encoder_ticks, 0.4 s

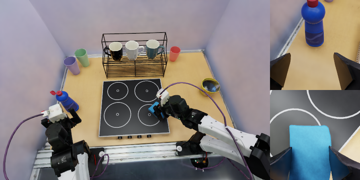R joints 42 51 25 -10 1 1, 208 -120 102, 61 53 -59, 65 -76 0, 66. L joints 16 3 29 -40 -5 -1, 166 371 202, 90 37 -23, 38 -93 1, 84. Camera -129 27 879, 52 -2 -85, -7 -100 -2
2521,2628,2336,1940,2057,2057,66,2235,2078,2374,1594,1988,2035,84

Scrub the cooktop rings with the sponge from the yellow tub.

2522,2628,2323,1945,2050,2054,24,2235,2078,2374,1594,1988,2035,85
